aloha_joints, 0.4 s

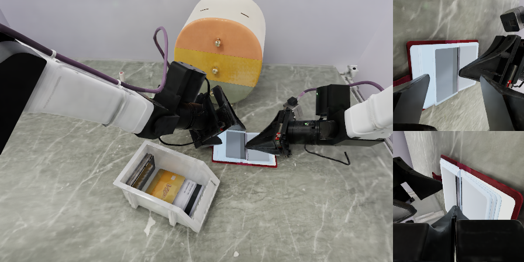R joints -2 117 51 14 -55 35, 373 -166 23, 38 81 -45, -6 -47 -88, 0. L joints -41 124 76 14 10 -57, 383 -106 51, 49 -67 -56, -4 -66 75, 70. Camera -14 -20 501, 66 -1 -75, 1 -100 3
[-0.716, 2.170, 1.322, 0.242, 0.182, -0.994, 0.76, -0.028, 2.048, 0.896, 0.240, -0.956, 0.616, 0.00]

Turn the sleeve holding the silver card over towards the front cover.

[-0.716, 2.170, 1.323, 0.242, 0.182, -0.994, 0.76, -0.028, 2.048, 0.896, 0.231, -0.956, 0.617, 0.00]
